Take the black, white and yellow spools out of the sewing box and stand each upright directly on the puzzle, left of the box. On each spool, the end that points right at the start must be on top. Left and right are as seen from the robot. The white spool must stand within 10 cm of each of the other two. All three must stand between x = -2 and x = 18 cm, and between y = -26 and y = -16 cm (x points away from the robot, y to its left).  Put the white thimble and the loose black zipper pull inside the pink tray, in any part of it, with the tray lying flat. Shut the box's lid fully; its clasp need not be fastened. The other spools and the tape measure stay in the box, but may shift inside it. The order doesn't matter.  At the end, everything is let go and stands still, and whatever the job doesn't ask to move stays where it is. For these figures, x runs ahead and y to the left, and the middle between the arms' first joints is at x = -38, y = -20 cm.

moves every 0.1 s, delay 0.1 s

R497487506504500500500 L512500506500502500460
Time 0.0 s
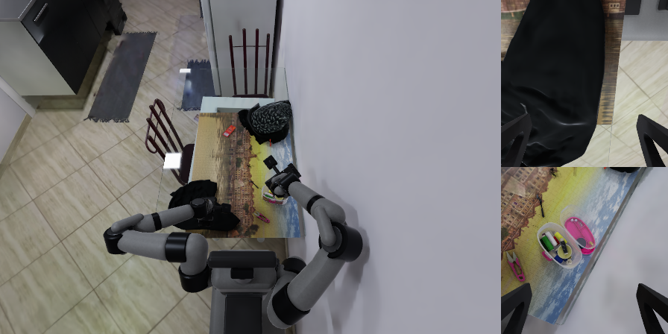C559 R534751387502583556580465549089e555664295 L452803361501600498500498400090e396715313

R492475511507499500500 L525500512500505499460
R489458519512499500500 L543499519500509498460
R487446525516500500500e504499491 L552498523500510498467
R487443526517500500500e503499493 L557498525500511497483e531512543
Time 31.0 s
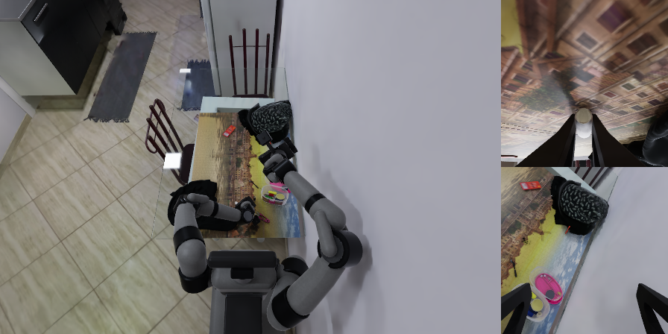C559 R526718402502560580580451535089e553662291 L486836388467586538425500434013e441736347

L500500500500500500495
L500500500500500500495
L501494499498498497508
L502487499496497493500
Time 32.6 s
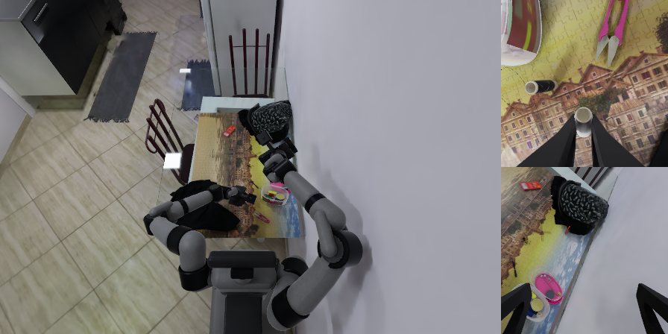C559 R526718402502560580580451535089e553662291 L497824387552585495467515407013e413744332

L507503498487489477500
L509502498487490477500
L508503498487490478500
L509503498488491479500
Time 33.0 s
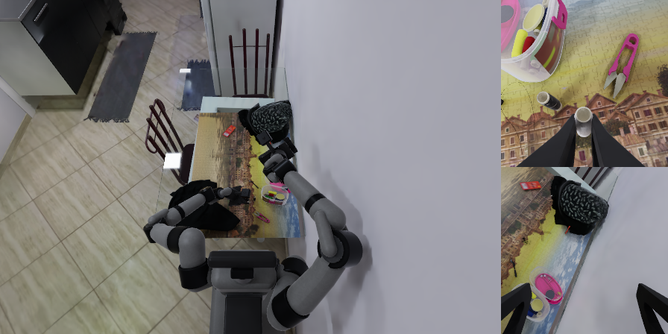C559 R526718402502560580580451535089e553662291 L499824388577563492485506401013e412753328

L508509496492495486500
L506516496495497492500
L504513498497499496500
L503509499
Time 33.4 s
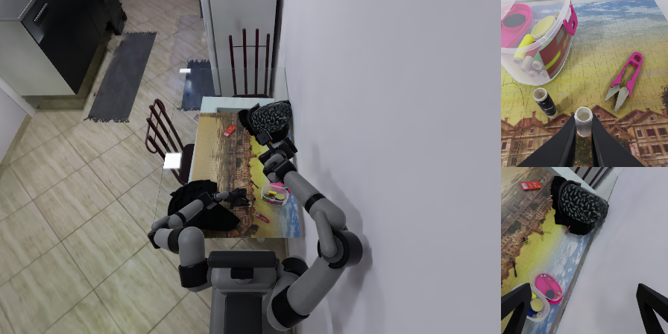C559 R526718402502560580580451535089e553662291 L501829387585552492491500400013e414759326

L502503500500500499520
L501501500500500500520
L500500500500500500512
hold
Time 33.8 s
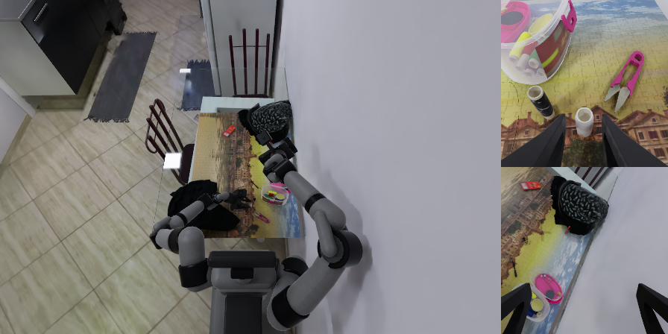C559 R526718402502560580580451535089e553662291 L502829387586551492490500400031e414760326

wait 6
L494490501
L488479501
L488469501503499508500
L489464502506499516500
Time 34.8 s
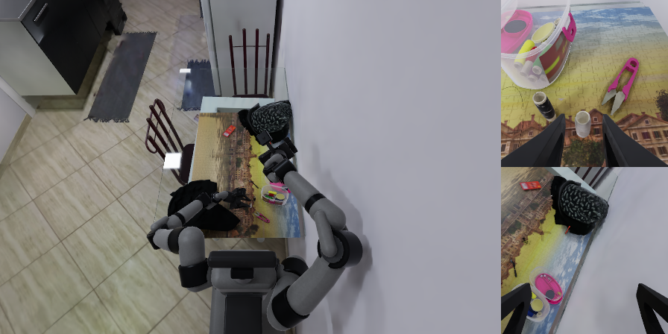C559 R526718402502560580580451535089e553662291 L499823387584554492491500400031e411755326

L499460505510500521495
L503464508511499524495
L517479511512499525492
L528493514511499525492
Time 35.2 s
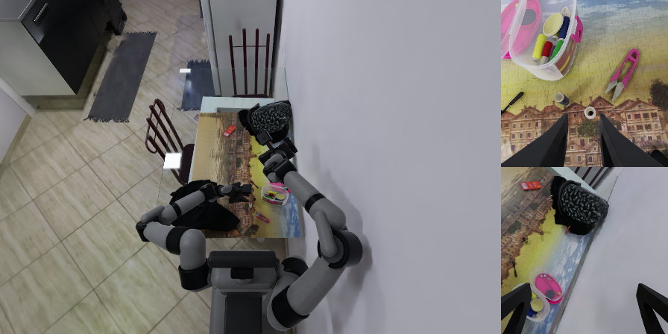C559 R526718402502560580580451535089e553662291 L499811390560580504491511401024e411742332

L541501513511500524492
L546505514511501524493
L546506516511501524500
L547504516511501523500
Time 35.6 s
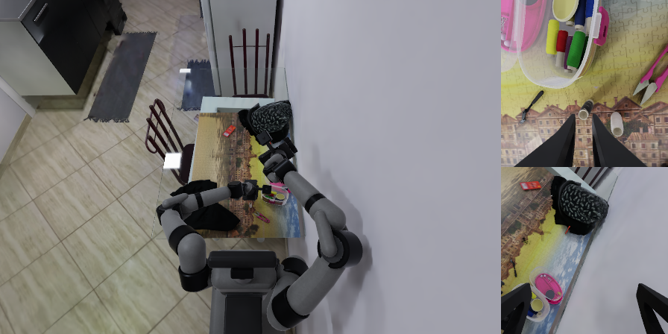C559 R526718402502560580580451535089e553662291 L513815396527595517488521403013e432739344

L549505513510501523500
L549507512510501524500
L541515512507502517500
L533523510504502510500
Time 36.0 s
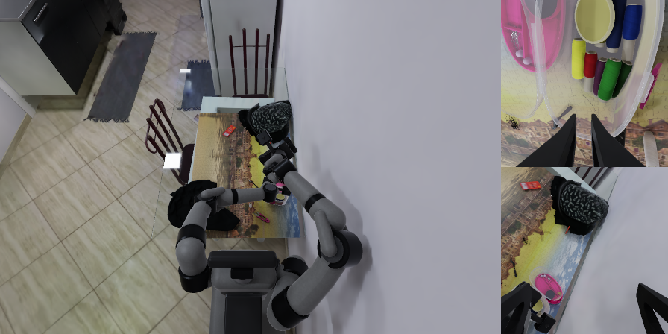C559 R526718402502560580580451535089e553662291 L529819403496595531478530407013e462739349

L515524505501500504500
L506519498
L504511500
L502508502
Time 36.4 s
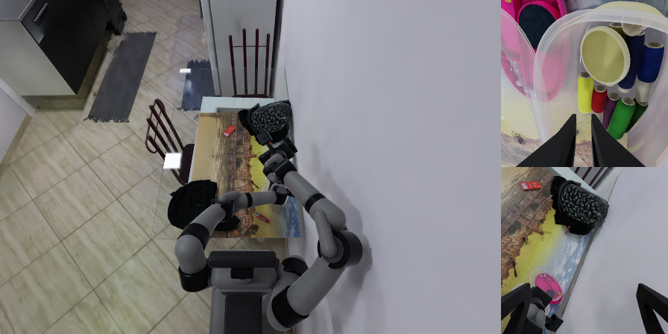C559 R526718402502560580580451535089e553662291 L531827405492595531478529407013e474742347

L503504501
L503501500
L503499500
hold
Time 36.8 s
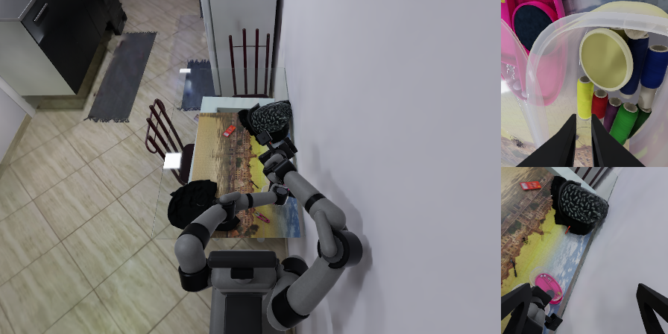C559 R526718402502560580580451535089e553662291 L531828405492595531478529407013e475742347

hold
hold
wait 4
L500506502
L500513504
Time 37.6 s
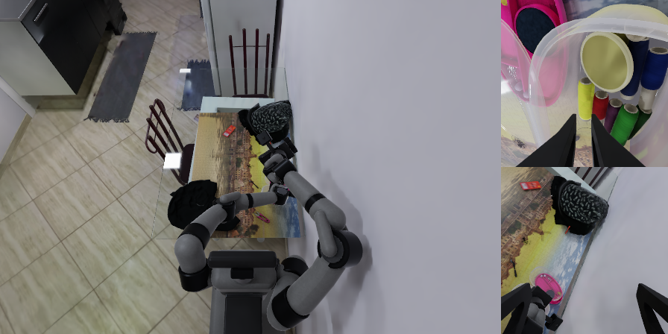C559 R526718402502560580580451535089e553662291 L532829406493594532478530407013e476743346

L499514503499500501500
L501511500498500501500
L503505498497500500500
L502502496496500500500
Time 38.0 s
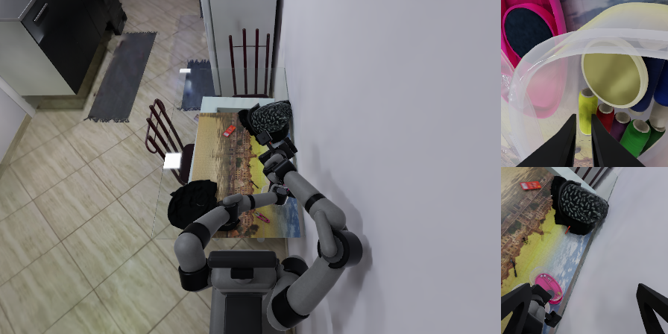C559 R526718402502560580580451535089e553662291 L532833407492595531477529407013e479744345

L499501496495500501500
L498501497495499501500
L497501497496499501500
L497501497496500501500
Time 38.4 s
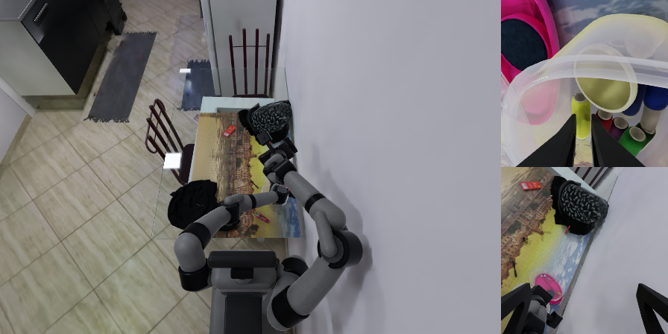C559 R526718402502560580580451535089e553662291 L532834406492596526477524405013e480743345

L498501497495500501500
L497501497495500501500
L497493498500500500506
L497486499504500499506
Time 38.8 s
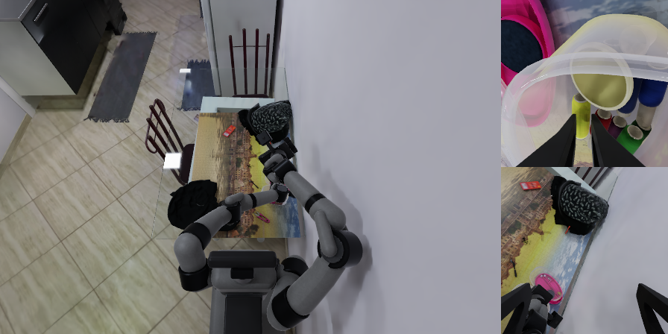C559 R526718402502560580580451535089e553662291 L533833404493597522477519405015e479742346

L498483500505502496500
L494486500503503494500
L491499502501501497500
L490509505
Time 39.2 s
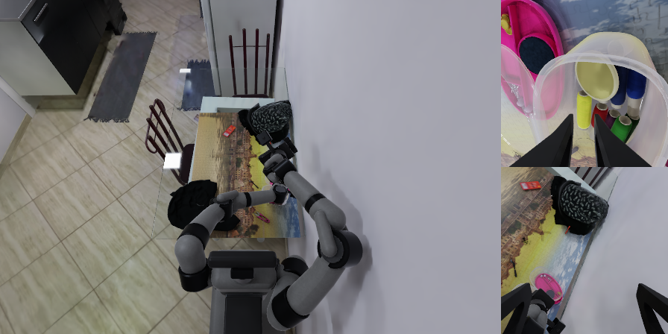C559 R526718402502560580580451535089e553662291 L534827404500596527474526407018e472742347

L494512504
L498512503
L502506501
L501501500
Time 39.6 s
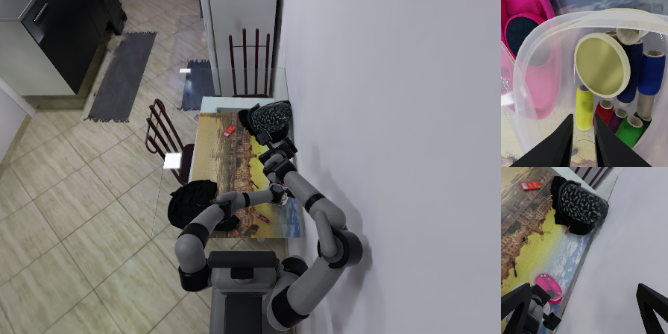C559 R526718402502560580580451535089e553662291 L532832405499596527475526407018e472743347

hold
hold
hold
L500504501500501500500
L502508502500502499500
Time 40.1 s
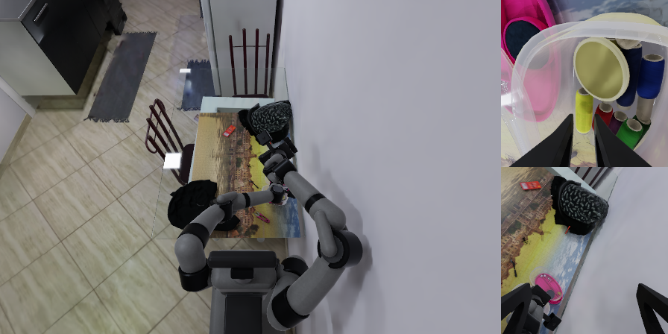C559 R526718402502560580580451535089e553662291 L533832405499596527474526407018e473744347

L502509502
L502508501
L502507501
L502507501
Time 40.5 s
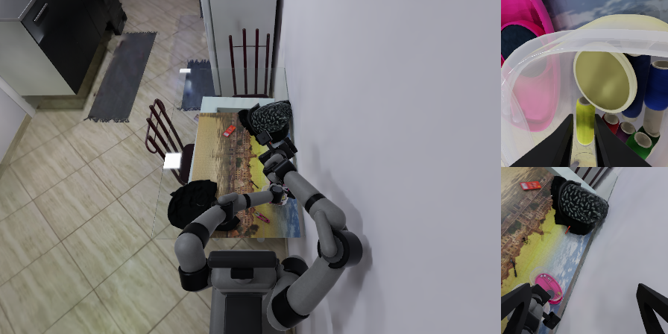C559 R526718402502560580580451535089e553662291 L533835406500596527473526407018e474745346

L501505500
hold
L500501499500500500495
L500501499500500500495
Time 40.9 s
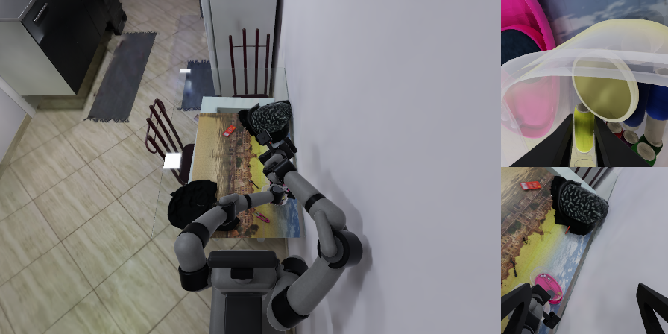C559 R526718402502560580580451535089e553662291 L533836407500596527473526407016e475746346

L500501499500500500495
L499501500500500500495
L499501500499500500495
L499501499499500500495
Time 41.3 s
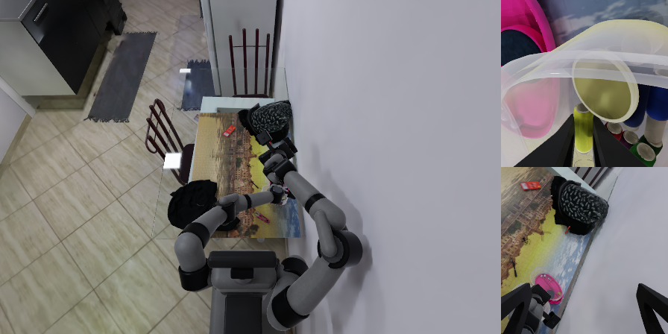C559 R526718402502560580580451535089e553662291 L534836407501596527473526407014e475746346

L499500499500500500508
L500500500
hold
hold
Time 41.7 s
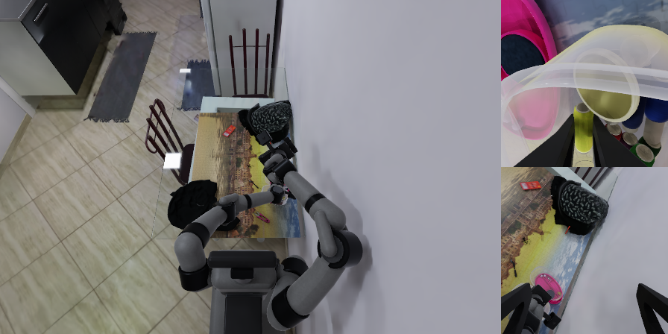C559 R526718402502560580580451535089e553662291 L534836406501596527473526407014e475746346

L498500500
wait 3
L497496500
L494492500
L493485502
L493479502
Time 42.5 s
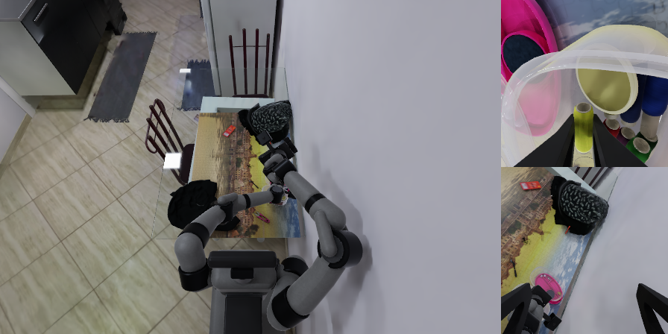C559 R526718402502560580580451535089e553662291 L534833406502596527474527407014e472744347

L495470499
L495463498
L494465500
L493470500
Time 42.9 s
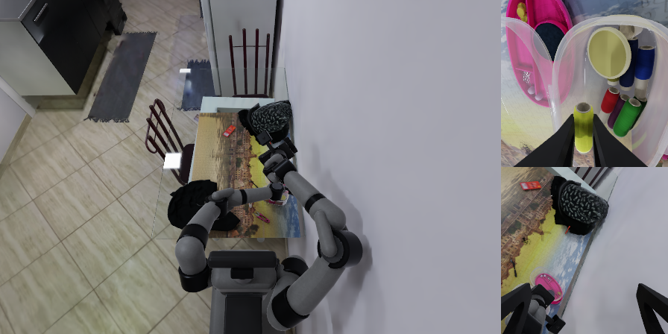C559 R526718402502560580580451535089e553662291 L533819405502596527473527407014e467738349

L494485500
L496495501
L497500500
L497502499
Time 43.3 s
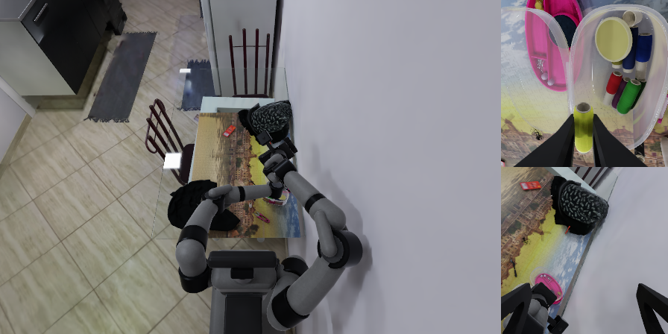C559 R526718402502560580580451535089e553662291 L532815405502596528473528408014e465734350

L497502499
L498501500
hold
hold
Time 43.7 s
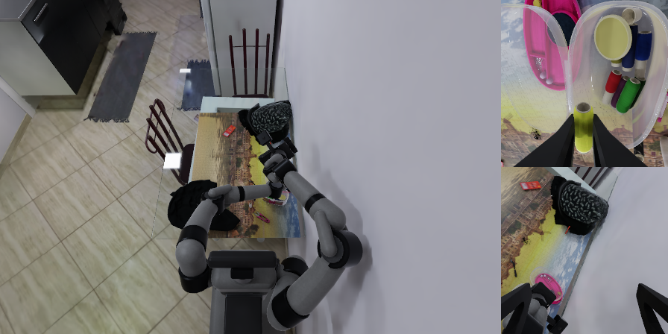C559 R526718402502560580580451535089e553662291 L532815405502596528473527408014e464734350

hold
L488501495498504500500
L477501491496507500500
L459502489494511501500
L450501487493514502500
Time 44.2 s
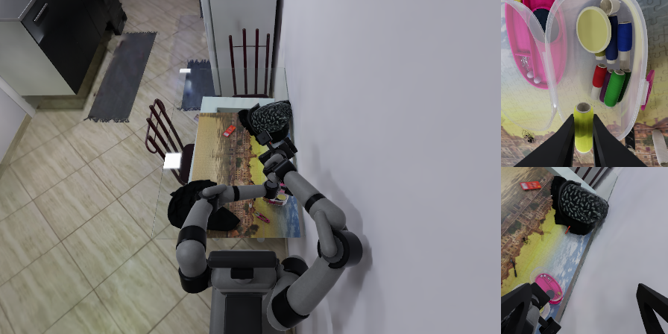C559 R526718402502560580580451535089e553662291 L525816401505598521464522409014e455732350

L444502486493515502500
L445501486493514502500
L446506485493515502500
L448510485493516502500
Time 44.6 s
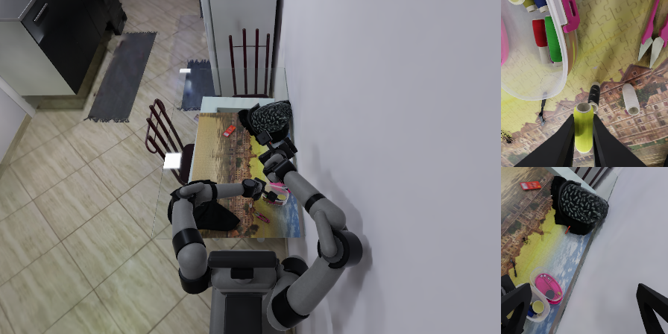C559 R526718402502560580580451535089e553662291 L505817394507599509444511418014e437726347

L453521487493515502500
L458528488493515502500
L468528491495512502500
L479527490497509503500
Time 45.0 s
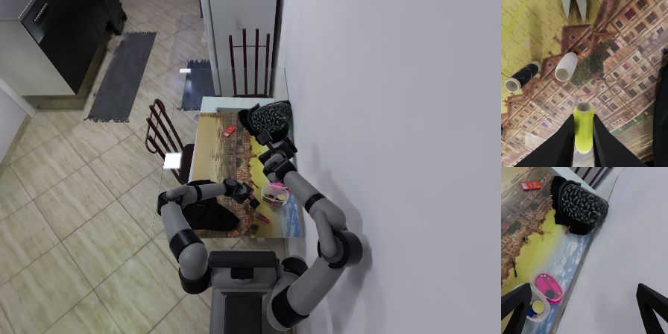C559 R526718402502560580580451535089e553662291 L488826389505600498428502431014e428724344

L490519496502504504500
L498514499505502505500
L503512500506501504500
L507511500507502504500
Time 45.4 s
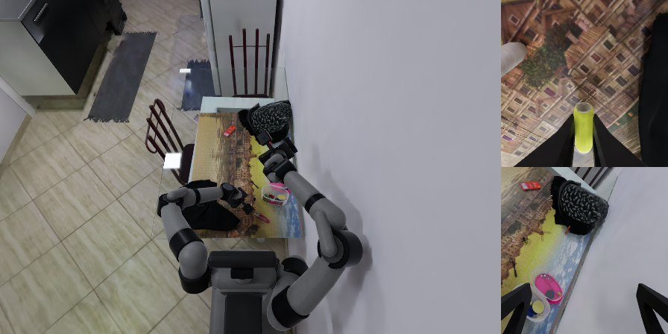C559 R526718402502560580580451535089e553662291 L483833389496600502426499432014e428727344

L505507500504501502514
L507502499501502500511
L504500500501501499505
L504499501
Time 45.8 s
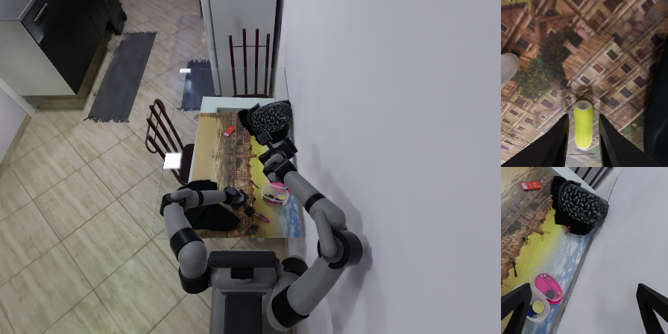C559 R526718402502560580580451535089e553662291 L483835388493600505426498433025e430728344

L503499501
L503499501
L502499501506501504500
L501499501511501509500
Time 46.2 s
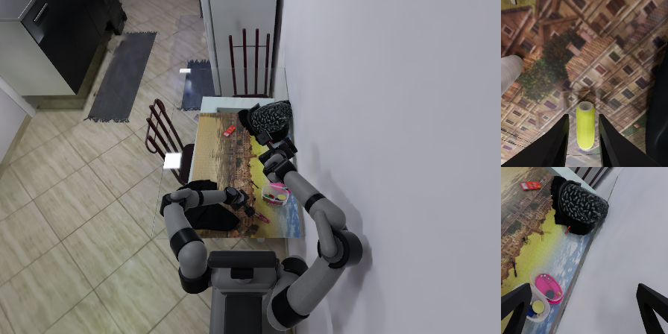C559 R526718402502560580580451535089e553662291 L483835389492599509427500432025e432728345

L504501498515502514500
L505501500519501517500
L506500499517501515500
L507500498513502512500
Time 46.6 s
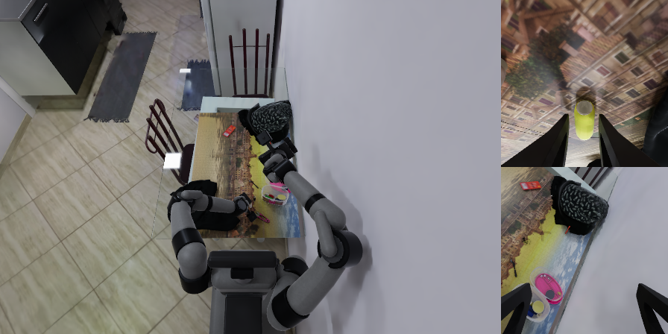C559 R526718402502560580580451535089e553662291 L483836389471590532426500433025e439730347

L504500500507501506495
L501500501502500502495
L499500500500500501495
L498500501500499501495
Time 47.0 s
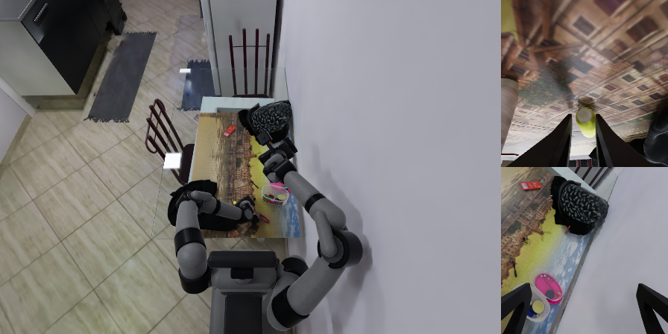C559 R526718402502560580580451535089e553662291 L485835389467586538425501434019e444731348

L498500501500499500495
L497500501500499500495
L499500500500500500495
L500500500500500500495
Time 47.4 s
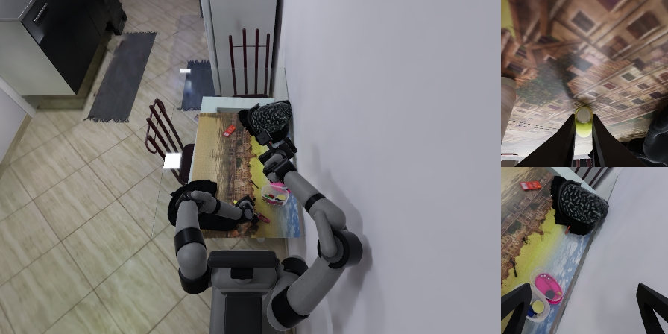C559 R526718402502560580580451535089e553662291 L485835389467586538425500434014e444731348

L500500500500500500495
L500500499500500500508
L501494500498498497500
L501488501496497493500
